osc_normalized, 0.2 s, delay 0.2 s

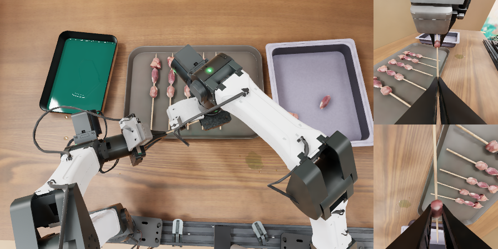R 295 57 123, 4 3 -100, 90 44 5, 18. L 237 172 105, 43 -84 -32, -89 -46 0, 3. Camera 32 53 880, 29 7 -95, 11 -99 -4

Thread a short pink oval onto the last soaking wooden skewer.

[-0.003, -0.004, 0.001, 0.000, 0.000, 0.000, 0.78, 0.000, 0.000, 0.000, 0.000, 0.000, 0.000, 1.00]
